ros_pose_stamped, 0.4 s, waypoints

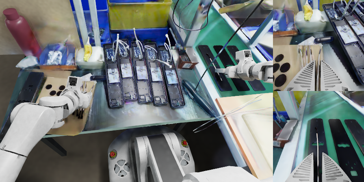R 566 -421 27, 67 -3 -75, -4 -100 0, 25. L 506 326 14, 65 -18 -74, -27 -96 0, 15. Camera 35 212 706, 54 -16 -82, -17 -98 7
right_pose: {position: {x: 0.5656, y: -0.4205, z: 0.0269}, orientation: {x: 0.934, y: -0.021, z: 0.357, w: 0.009}}
right_gripper: {position: 0.0246}
left_pose: {position: {x: 0.5055, y: 0.3256, z: 0.0141}, orientation: {x: 0.924, y: -0.127, z: 0.356, w: 0.049}}
left_gripper: {position: 0.0146}

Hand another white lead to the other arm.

right_pose: {position: {x: 0.5656, y: -0.4207, z: 0.0271}, orientation: {x: 0.934, y: -0.021, z: 0.357, w: 0.010}}
right_gripper: {position: 0.0257}
left_pose: {position: {x: 0.4511, y: 0.3371, z: 0.0063}, orientation: {x: 0.925, y: -0.128, z: 0.354, w: 0.050}}
left_gripper: {position: 0.0160}
